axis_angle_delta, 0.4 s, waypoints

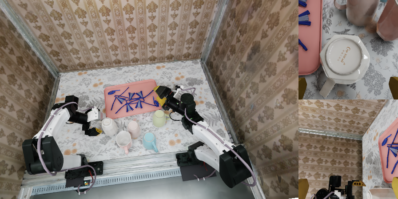R 288 -123 251, 70 71 -8, 7 -18 -98, 93. L 217 204 118, 4 -65 -76, -100 -7 0, 93. Camera -192 -49 961, 54 -4 -84, -10 -100 -2

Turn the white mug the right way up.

right position: 0.1 0.1 -0.1; rotation: 0.80 -0.38 -0.46 1.2
left position: 0.7 -3.3 -4.4; rotation: 0.18 0.29 0.94 0.4
